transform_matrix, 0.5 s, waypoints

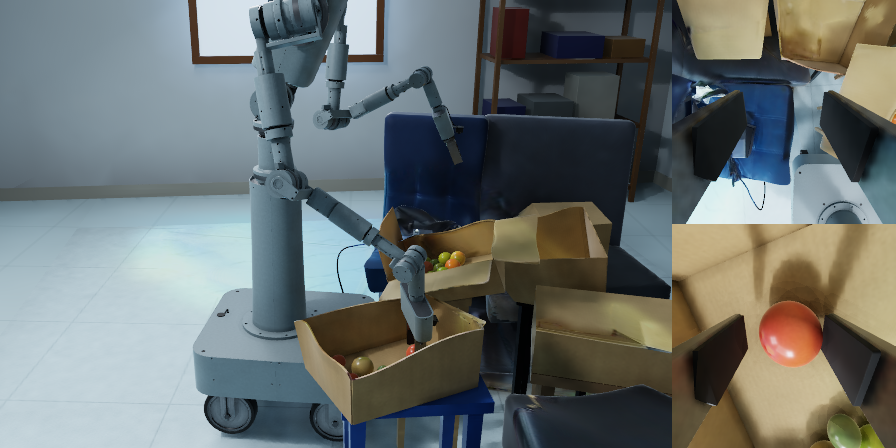R 420 -414 77, 4 23 -97, 32 -92 -21, 59. L 541 300 421, 40 1 -92, 1 -100 0, 59. Base. Head -24 71. Camera 394 -2061 1027, -11 93 -34, 99 11 0
right matrix: 0.948 0.317 0.035 0.420 0.300 -0.925 0.233 -0.414 0.106 -0.210 -0.972 0.077; gripper: 0.059
left matrix: 0.917 0.007 0.398 0.541 0.005 -1.000 0.005 0.300 0.398 -0.003 -0.917 0.421; gripper: 0.059
base: 0.000 0.000 0.000
head: -0.419 1.238

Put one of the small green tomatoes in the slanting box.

right matrix: 0.919 0.393 0.024 0.421 0.378 -0.899 0.222 -0.424 0.109 -0.195 -0.975 0.130
left matrix: 0.917 0.007 0.398 0.541 0.005 -1.000 0.006 0.300 0.398 -0.004 -0.917 0.421; gripper: 0.057
